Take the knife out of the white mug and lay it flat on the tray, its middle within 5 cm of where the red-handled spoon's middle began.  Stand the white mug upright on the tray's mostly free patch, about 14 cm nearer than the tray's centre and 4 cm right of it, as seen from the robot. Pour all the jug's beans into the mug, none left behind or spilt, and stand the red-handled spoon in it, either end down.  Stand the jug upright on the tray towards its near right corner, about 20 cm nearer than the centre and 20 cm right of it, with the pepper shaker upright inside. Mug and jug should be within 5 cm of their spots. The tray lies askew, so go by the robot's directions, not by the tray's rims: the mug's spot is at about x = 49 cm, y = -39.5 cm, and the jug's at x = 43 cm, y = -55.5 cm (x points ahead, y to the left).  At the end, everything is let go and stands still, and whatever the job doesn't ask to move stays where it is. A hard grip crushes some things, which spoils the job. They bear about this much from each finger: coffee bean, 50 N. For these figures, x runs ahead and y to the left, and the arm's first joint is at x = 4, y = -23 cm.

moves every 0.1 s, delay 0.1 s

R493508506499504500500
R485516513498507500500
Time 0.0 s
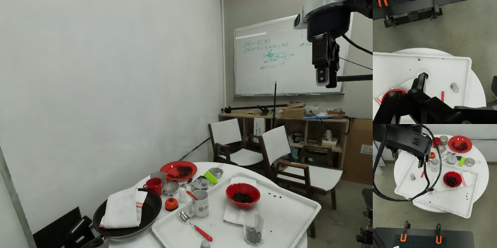C515 R578518357499598481427486433082e673448299

R477525520497511500500
R471532525495514500500
R468534527494516500500
R475525521495513500500
R474522521495513500493
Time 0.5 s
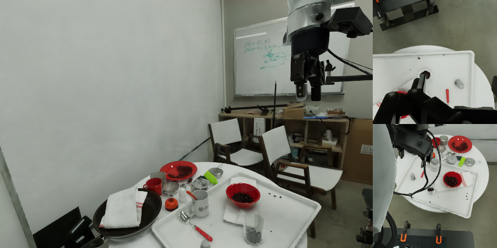C515 R570529364498597478419485443082e666445305

R471521523496514501493
R467523526495515501494
R473518522496512501500
R472521523495513500500
R469522525495514500500
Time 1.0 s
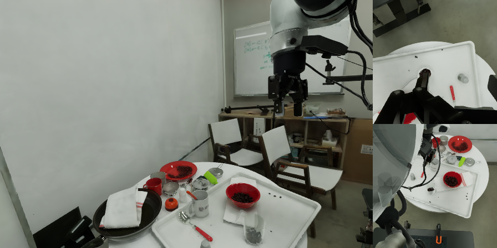C515 R563538371495596474412483455074e655444312

R466525527495516501500
R472520523496513501500
R471522524496513500495
R470523525496514500495
R466525528495515500500
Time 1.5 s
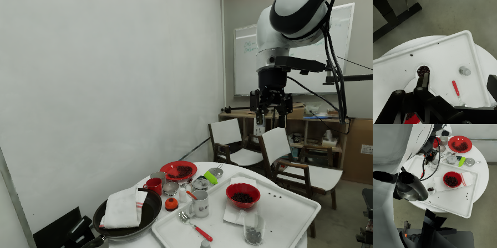C515 R554547378491595471407482469069e645445320

R472521524496513501500
R471523525496513500500
R469524526496514500500
R466526528495516501500
R471521524496513501500
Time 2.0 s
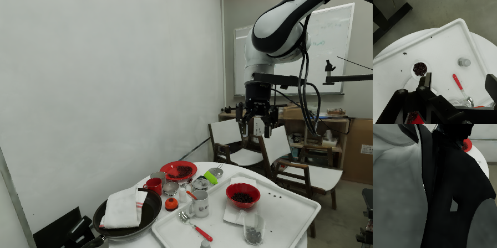C515 R546557385487594469403482484069e635448329

R471523525496513500494
R469524527496514500494
R466526529495515501495
R471521525496513501500
R471524526496513500500
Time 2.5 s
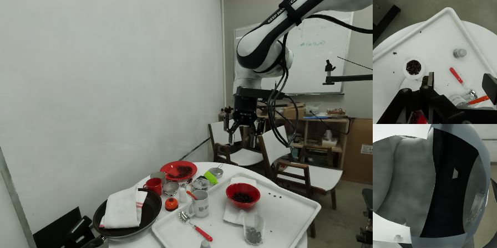C515 R537567392483593467402481499063e625453337

R469525527496514500500
R466527529495515500500
R471522525496513501500
R470524526496513501494
R469525528496514501494
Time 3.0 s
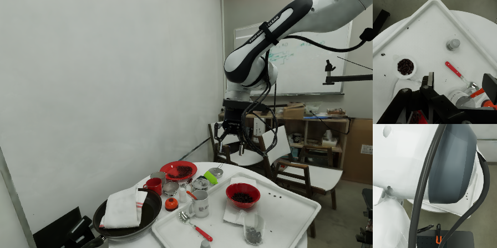C515 R529576399479591465402482513061e617461345

R465527530495516500500
R471522525496513500500
R470524526496513500500
R468526527496514501500
R465528530496516501500
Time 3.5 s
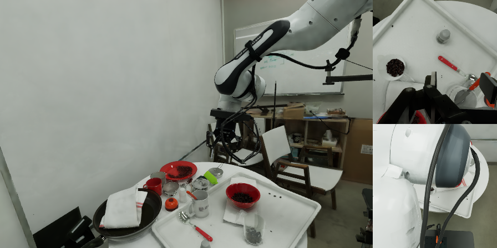C515 R521585407475590465405484528057e609470351

R470523525496513501500
R469525526496513501494
R467525528496514501494
R464528530495516501500
R470523525496513501500
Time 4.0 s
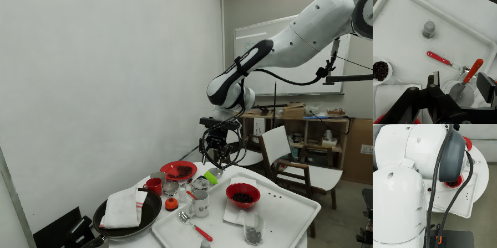C515 R513595414470589465410486542050e603480357

R470527524496513501500
R469530524496514501500
R466534525495515501500
R472527521496513502500
R475531517496512502496
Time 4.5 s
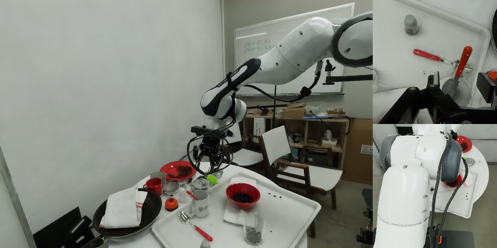C515 R505606421466588466417489555050e598493362

R479530514497511502500
R481529511497511502500
R482526509497510502500
R484521508497509502500
R486512507498507502500
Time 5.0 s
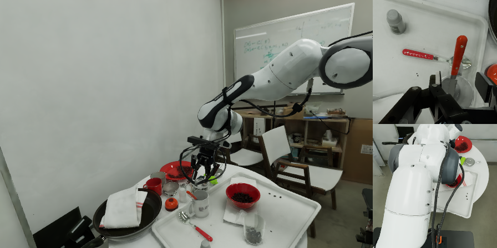C515 R502617423464587467422491562046e595503365

R488509506498506503500
R489507505498506503500
R490508504498506502500
R491508504498505502500
R491509504498505502500
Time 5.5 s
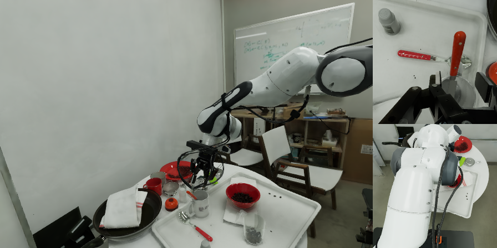C515 R500621423462587468425491565046e595507366

R491509504498505502500
R491507504498505502500
R492504504498505502500
R492501504499504503500
R492499504499504503500
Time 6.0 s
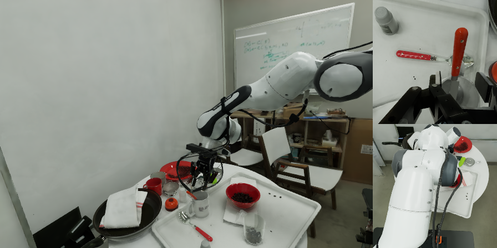C515 R500624423462587468426492567046e594509366

R493498504499503503500
R494498503499503502500
R495499503499502502500
R496500502
R497500501
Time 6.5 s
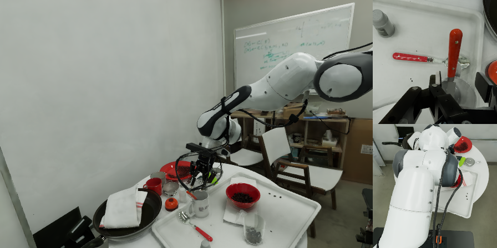C515 R499624424459586468428491568046e594510366

hold
hold
hold
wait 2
R496504494501499499495
R491507488501497498495
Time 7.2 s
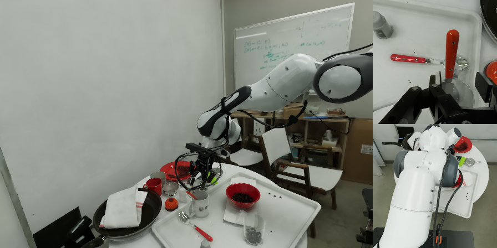C515 R498624424459585468428491569045e594511366

R487515485502497498500
R485522484502497498500
R487525487502498498500
R490526491
R494518496
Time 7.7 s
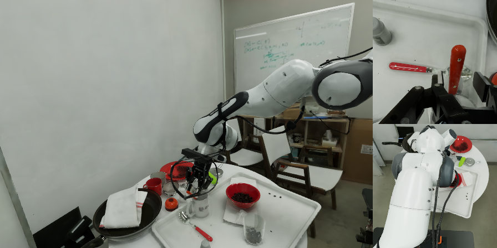C515 R493630418460586467427491567041e592515365

R497510500
R499504502
R499500502
hold
hold
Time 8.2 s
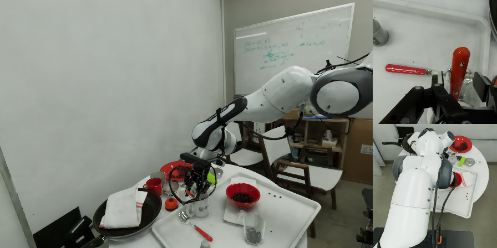C515 R492632418459586468427490567041e591518364

R502502500501499498460
R502503499501499498460
R502503499500499499461
R502502500500500499470
R502500500500500500478
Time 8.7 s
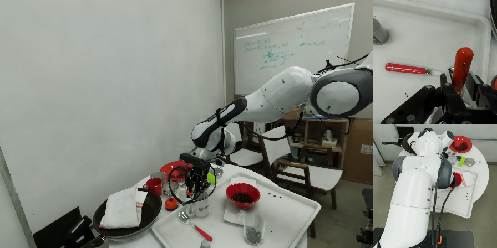C515 R492632418461586468426491567016e591518364

R502500501500500500484
R498491496500500500484
R495483491500499500484
R492464487502497500490
R491447484503495499490
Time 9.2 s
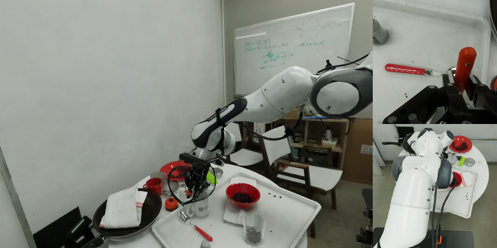C515 R490631417460586469426490566015e591516363

R494435483504493499490
R500429483504492498490
R507439484503493497490
R512450486502494497490
R514470488500496497490
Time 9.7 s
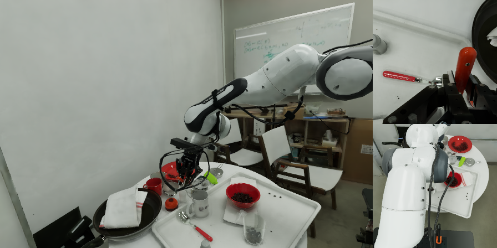C515 R484609415462588472421485559015e590506360

R515484489499498497490
R515494490498499498490
R513497491
R511496492
R510494493
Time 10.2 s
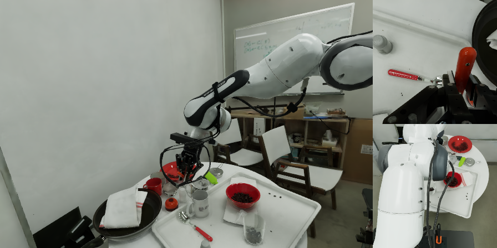C515 R486607414464589472420486558015e591501358

R508493494
R507495494
R505497495
R503500497
R500502498
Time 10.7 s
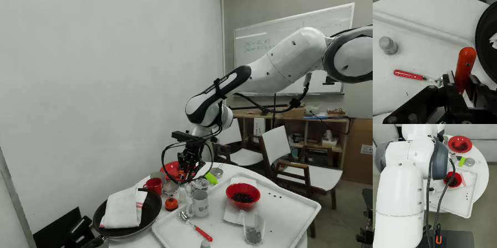C515 R488605412465589471420488558015e592498358

R499502500
R497502501
R497501501
R497501501
R497501501
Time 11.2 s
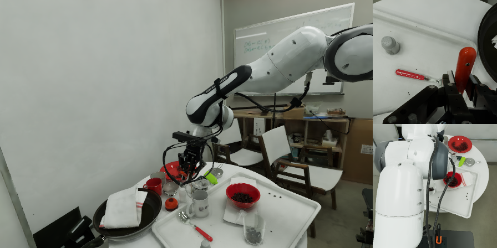C515 R489605412465589470419488558015e592498358

R497501501
R497501502
R497501502
R497501502
R497501501
R497501501
R497501501
R498501502
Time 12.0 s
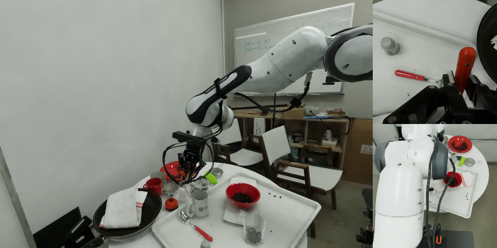C515 R488605412465589470419487558015e592498358

R499501501
hold
hold
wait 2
R501503498503496499490
R502506496505493499490
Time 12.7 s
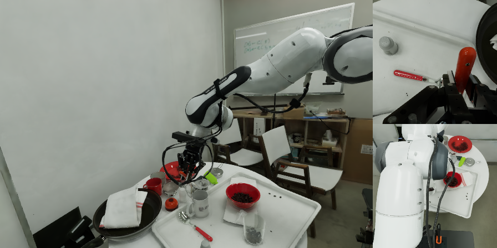C515 R488606412464589470419487557015e591499357

R504511492509487499490
R507515489512483498490
R510519488515481497490
R512520488517479497490
R513520488518478497490
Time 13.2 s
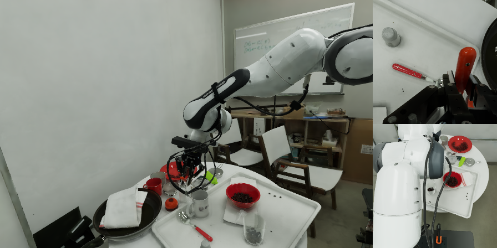C515 R488610408470592474410482539015e589499355

R515519488518478497490
R516518487518478497490
R517516487518478497490
R517514486518477497490
R518512485517477497490
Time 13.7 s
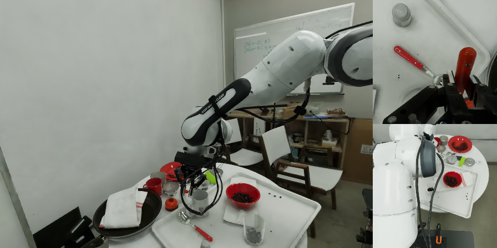C515 R489619404477596485403478510015e586499350

R518510485517477498490
R518509485517477498490
R519509484517476498490
R519509483517476497490
R518509483517476497490
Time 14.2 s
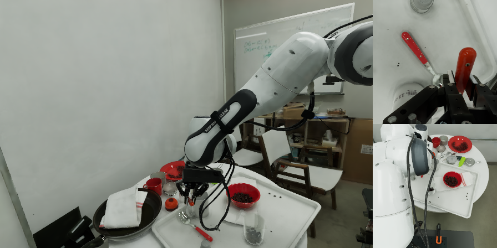C515 R492626400481598498404481480015e584498345

R517509483517476498490
R516512483517476498490
R516516483517476498490
R514525486515478498490
R512534490514480498490
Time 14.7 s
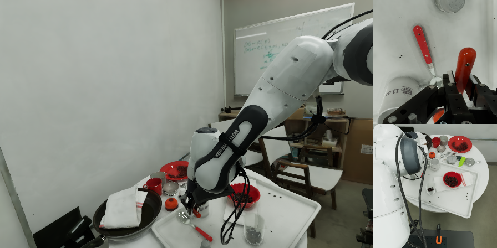C515 R495633395482598512413490453015e581499339

R509539493512483499490
R506544497511484499490
R503546498510486500490
R499544499509487500490
R496541500507489501490
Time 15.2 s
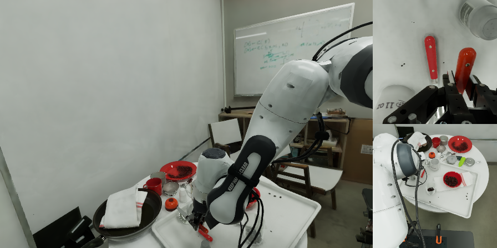C515 R498649393482596520421498439015e578508337

R493538500505491501490
R492533500504493501490
R492529500503495502490
R492519500503496502490
R493510500502496502490
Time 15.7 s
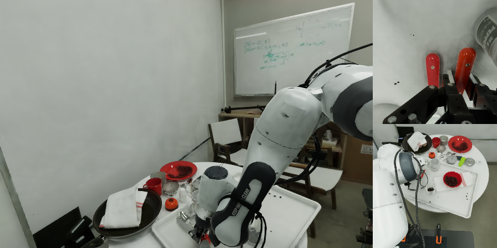C515 R498661394481596522424500435015e576518337

R495505499501497501490
R497505498501497501490
R499505497501497501490
R499505497
R500505497500498501514
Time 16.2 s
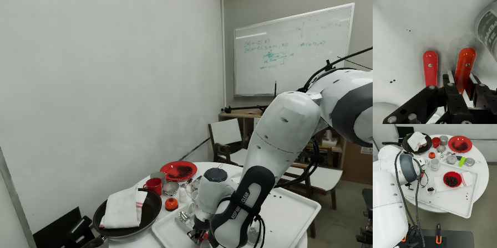C515 R496661394480595523425501434015e576520337

R500506497500499500510
R501506497499500500510
R501505496
R501492496
R501479496
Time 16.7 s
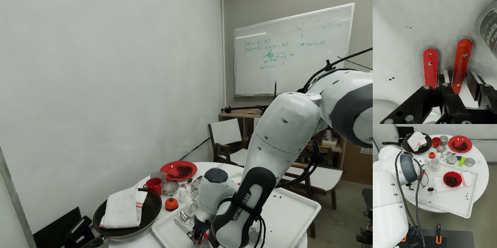C515 R496661395480595524426501432025e576519338

R503461502498494499500
R504442508497487498500
R507430514496480496506
R512424518495476494506
R516427519495474493508
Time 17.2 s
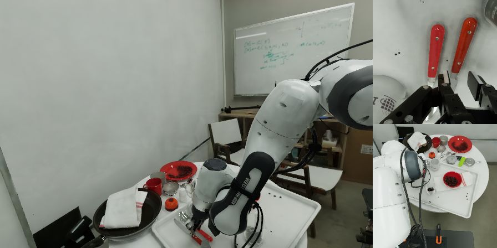C515 R494649400478595521437502422032e580512344

R517432517495473493500
R518449519495472493505
R518465523495472493500
R514479515496479495500
R510491516497483496500
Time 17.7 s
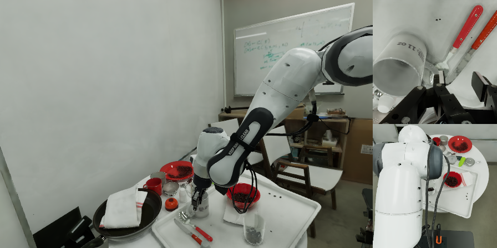C515 R499633412480597510465502406037e590501356

R506498514497485497500
R502501514497486497500
R500502514498488497500
R499502514498490498500
R498501511498491498500
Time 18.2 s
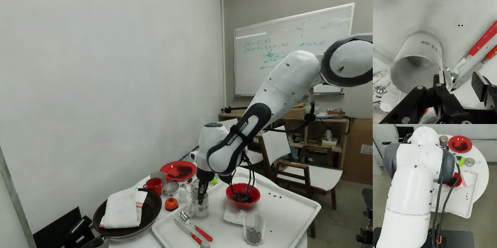C515 R502635419482598506479502402037e593504363

R497500508498492499500
R497498507498493499500
R497497506498494499500
R498497505498494499500
R497496505498494499500
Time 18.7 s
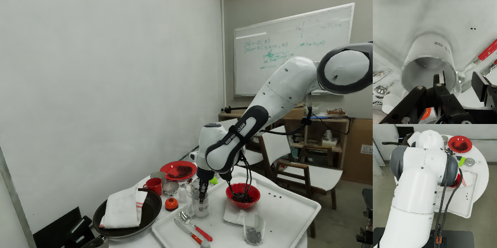C515 R503637423483598504485501401037e594508365

R497495502499495499500
R497494499499497499500
R496494497
R497493495
R497493495
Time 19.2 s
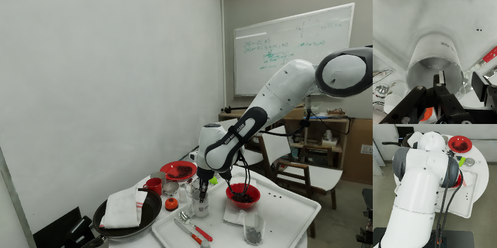C515 R503638424483598503487501401037e595509366

R497492495
R497493496
R499494498
R501495499
R502497499
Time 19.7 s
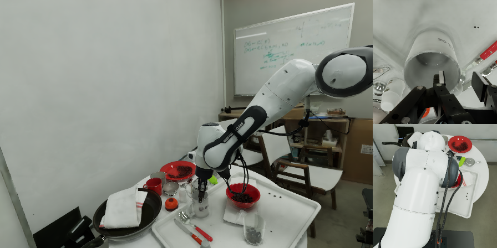C515 R501637424483599502489500401037e594509366

R502497499
R502498499
R502498499
R502499499
R502500498
